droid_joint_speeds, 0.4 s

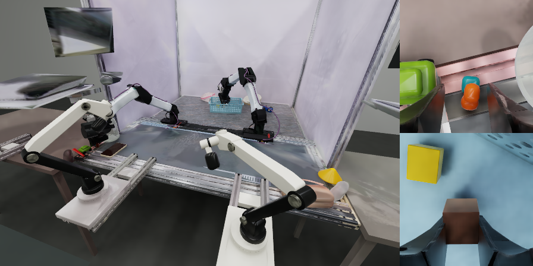R joints 36 132 105 -34 1 0, 429 6 25, 39 28 -87, 59 -81 0, 28. L joints 161 149 129 -61 58 81, -454 593 32, 20 83 -52, 97 -25 -3, 40. Camera -1119 -234 550, 85 25 -46, 29 -96 0

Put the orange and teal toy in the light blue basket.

[0.00, 0.00, 0.00, 0.00, 0.00, 0.00, 1.00, 0.00, 0.00, 0.00, 0.01, -0.01, 0.00, 0.52]
